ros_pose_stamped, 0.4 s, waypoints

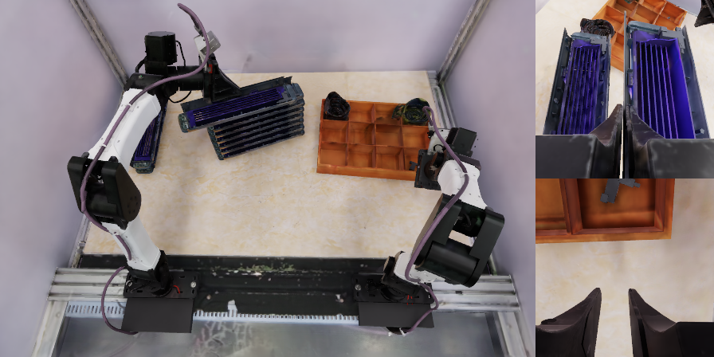R 279 -412 72, 49 -6 -87, -14 -99 -1, 26. L 424 91 303, 28 -93 -26, -91 -34 23, 4. Camera -184 -40 956, 48 6 -88, 3 -100 -6
right_pose: {position: {x: 0.2794, y: -0.4122, z: 0.0721}, orientation: {x: 0.965, y: -0.070, z: 0.253, w: 0.011}}
right_gripper: {position: 0.0259}
left_pose: {position: {x: 0.4241, y: 0.0906, z: 0.3033}, orientation: {x: 0.688, y: -0.394, z: 0.441, w: 0.420}}
left_gripper: {position: 0.0036}

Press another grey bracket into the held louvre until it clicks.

right_pose: {position: {x: 0.2956, y: -0.4169, z: 0.0807}, orientation: {x: 0.953, y: -0.058, z: 0.295, w: 0.019}}
right_gripper: {position: 0.0260}
left_pose: {position: {x: 0.4365, y: 0.0843, z: 0.2875}, orientation: {x: 0.694, y: -0.388, z: 0.432, w: 0.426}}
left_gripper: {position: 0.0000}
